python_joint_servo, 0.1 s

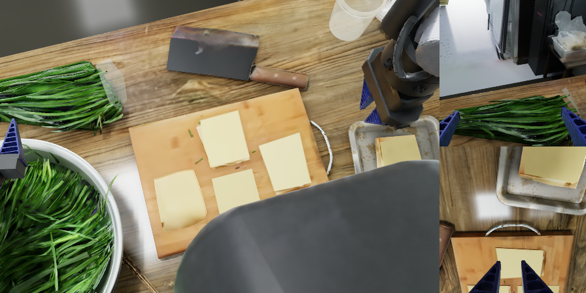R joints -45 -79 44 -117 -81 80 49, 305 -278 174, -1 0 -100, -100 1 1, 22. L joints 18 50 3 -119 45 14 86, 432 321 228, 92 -25 -29, -24 -97 4, 103. Camera 128 26 900, 25 -7 -97, -27 -96 0
right.servo_j([-0.793, -1.378, 0.772, -2.044, -1.419, 1.392, 0.850])
right.gripper.move(0.022)
left.servo_j([0.312, 0.864, 0.052, -2.085, 0.779, 0.250, 1.494])
left.gripper.move(0.103)

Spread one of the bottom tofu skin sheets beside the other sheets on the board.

right.servo_j([-0.767, -1.447, 0.740, -2.069, -1.459, 1.373, 0.822])
right.gripper.move(0.021)
